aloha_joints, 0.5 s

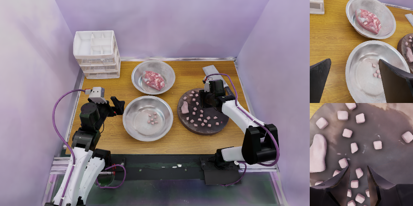R joints 10 78 48 -22 -1 1, 324 -243 98, 60 12 -79, 16 -99 -3, 30. L joints -11 30 36 -19 4 -17, 250 236 247, 93 -25 -25, -17 -94 30, 86. Camera -169 45 965, 50 -1 -87, -1 -100 0
[-0.192, 0.527, 0.624, -0.339, 0.074, -0.298, 1.00, 0.168, 1.357, 0.834, -0.381, -0.011, 0.024, 0.35]

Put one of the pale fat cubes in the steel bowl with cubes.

[-0.192, 0.527, 0.624, -0.339, 0.074, -0.298, 1.00, 0.428, 1.433, 0.935, -0.636, 0.171, 0.346, 0.34]
